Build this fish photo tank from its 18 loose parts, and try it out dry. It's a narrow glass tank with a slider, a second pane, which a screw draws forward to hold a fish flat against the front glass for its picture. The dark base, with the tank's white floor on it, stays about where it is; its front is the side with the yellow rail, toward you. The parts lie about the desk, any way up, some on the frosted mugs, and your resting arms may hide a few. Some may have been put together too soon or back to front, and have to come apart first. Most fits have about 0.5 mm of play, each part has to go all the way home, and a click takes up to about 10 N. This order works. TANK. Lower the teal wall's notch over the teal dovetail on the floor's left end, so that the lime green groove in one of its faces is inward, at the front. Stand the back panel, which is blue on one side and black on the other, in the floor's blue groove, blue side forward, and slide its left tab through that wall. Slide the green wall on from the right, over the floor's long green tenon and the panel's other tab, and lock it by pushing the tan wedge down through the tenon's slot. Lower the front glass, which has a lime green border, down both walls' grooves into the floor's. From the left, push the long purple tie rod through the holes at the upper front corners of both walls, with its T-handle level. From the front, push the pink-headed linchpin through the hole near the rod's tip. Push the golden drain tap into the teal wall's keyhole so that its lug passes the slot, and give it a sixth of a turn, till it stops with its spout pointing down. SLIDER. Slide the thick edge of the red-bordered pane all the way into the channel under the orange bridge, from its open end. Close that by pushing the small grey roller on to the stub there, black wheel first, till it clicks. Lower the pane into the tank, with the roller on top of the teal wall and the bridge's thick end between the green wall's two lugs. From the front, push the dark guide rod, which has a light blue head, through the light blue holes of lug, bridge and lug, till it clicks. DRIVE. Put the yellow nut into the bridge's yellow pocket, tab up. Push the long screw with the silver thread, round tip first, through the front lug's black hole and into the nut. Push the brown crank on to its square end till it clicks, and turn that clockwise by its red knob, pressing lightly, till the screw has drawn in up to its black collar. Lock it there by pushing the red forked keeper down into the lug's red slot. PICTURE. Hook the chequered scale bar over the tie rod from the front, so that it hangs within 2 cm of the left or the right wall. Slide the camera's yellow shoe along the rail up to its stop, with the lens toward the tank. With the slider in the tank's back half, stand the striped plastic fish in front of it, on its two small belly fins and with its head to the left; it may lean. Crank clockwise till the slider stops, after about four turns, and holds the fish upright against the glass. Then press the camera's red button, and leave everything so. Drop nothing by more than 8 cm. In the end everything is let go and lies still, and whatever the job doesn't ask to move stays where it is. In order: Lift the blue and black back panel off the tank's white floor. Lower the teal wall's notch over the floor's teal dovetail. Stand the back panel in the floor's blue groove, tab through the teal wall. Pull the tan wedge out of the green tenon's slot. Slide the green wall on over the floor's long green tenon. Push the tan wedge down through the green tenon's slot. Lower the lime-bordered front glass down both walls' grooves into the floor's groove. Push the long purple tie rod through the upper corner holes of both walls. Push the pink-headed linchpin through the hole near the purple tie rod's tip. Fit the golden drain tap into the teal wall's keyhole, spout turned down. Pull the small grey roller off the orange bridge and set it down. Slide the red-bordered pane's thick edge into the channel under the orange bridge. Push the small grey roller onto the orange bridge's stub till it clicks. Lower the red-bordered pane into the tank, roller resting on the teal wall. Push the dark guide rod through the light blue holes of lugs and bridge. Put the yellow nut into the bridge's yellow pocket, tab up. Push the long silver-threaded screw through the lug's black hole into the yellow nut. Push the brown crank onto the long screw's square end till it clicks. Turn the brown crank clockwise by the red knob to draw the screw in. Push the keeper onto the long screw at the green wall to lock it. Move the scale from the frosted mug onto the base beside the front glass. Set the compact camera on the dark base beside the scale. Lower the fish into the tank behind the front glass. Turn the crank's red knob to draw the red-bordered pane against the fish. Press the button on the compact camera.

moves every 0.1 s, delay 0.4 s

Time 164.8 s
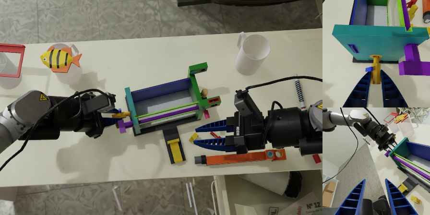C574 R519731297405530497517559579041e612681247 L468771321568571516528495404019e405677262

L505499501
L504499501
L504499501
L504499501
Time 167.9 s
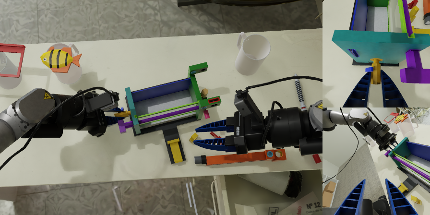C574 R519731297405530497517559579041e612681247 L470770322567572515529494404019e406676264

L503500501
L504500501
L503500501
L502500501499500501490
L503501501
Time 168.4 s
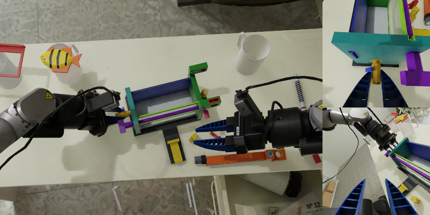C574 R519731297405530497517559579041e612681247 L471770322567573515529494404018e406676264

L503501501
L503501500
L503500500
L502500501
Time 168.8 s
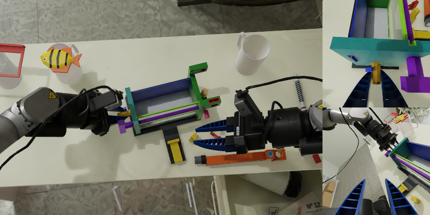C574 R519731297405530497517559579041e612681247 L472770322566573515529493404018e407676265

L502500500
L502500500
L502500500
L502500500
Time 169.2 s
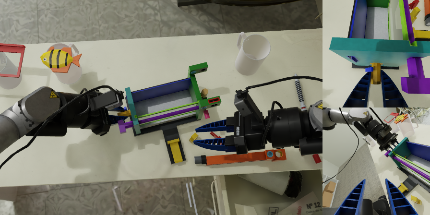C574 R519731297405530497517559579041e612681247 L472771322566574515529493404018e408675265

L502500500
L502500500
L502500500
L502500500
L502500500
L502500500
L502500500
L502500501508501503490
L502500501515501506490
L502499500518500506490
L502499500518499506490
L502499500518500505490
L502499500518501505490
L501499500518500505490
L501499500518500505490
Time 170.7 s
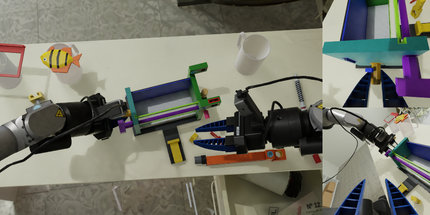C574 R519731297405530497517559579041e612681247 L472771322561574530528515405018e403673263

L502499500518500505490
L502499499518500505490
L502499499516500505490
L502500499514500504490
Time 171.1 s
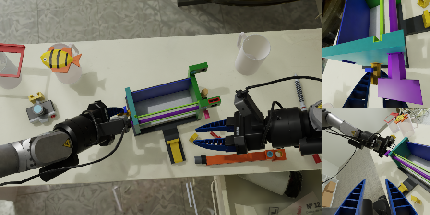C574 R519731297405530497517559579041e612681247 L472771323556567549526542413018e401673260

L502500499512501503490
L502500499510501503490e500516489
L502500499509500502490e500516489
L502500500508500502490
